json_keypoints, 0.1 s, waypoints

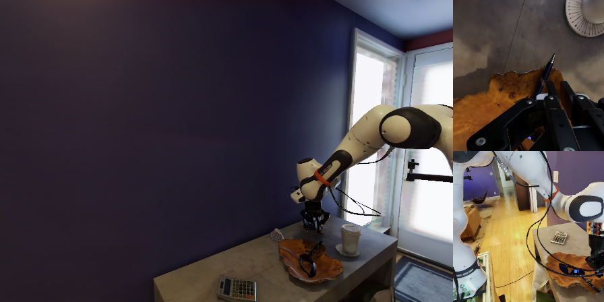R 534 -297 139, -9 -26 -96, -98 -12 13, 12. Camera 134 706 635, 70 -70 -13, -71 -71 -1
{"arm": {"points": [544.9, -265.6, 254.8, 550.0, -294.9, 137.4, 518.0, -298.7, 141.5]}}

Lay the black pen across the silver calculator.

{"arm": {"points": [540.5, -247.3, 238.9, 556.2, -282.4, 123.1, 512.8, -283.0, 125.6]}}
